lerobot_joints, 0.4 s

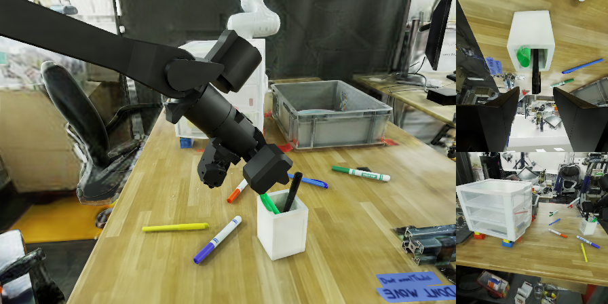R joints -5 125 99 -25 13 -165, 565 -87 157, 60 -27 -75, 41 91 0, 46. Camera 249 -357 401, 56 70 -45, 77 -64 -5
{"j1.pos": -4.8, "j2.pos": 125.0, "j3.pos": 99.2, "j4.pos": -24.5, "j5.pos": 12.9, "j6.pos": -165.1, "grip.pos": 53}

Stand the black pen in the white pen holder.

{"j1.pos": -3.7, "j2.pos": 119.0, "j3.pos": 99.1, "j4.pos": -30.6, "j5.pos": 13.6, "j6.pos": -164.3, "grip.pos": 67}
